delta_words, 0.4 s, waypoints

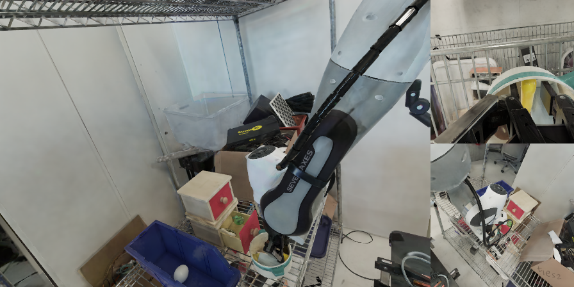R 63 569 452, 2 100 -2, -64 0 -77, 32. Camera 615, -9 36 93, 97 25 0

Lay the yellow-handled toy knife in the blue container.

R left 3 down 6 away 4 tipaway 1 tipleft 1 close 32
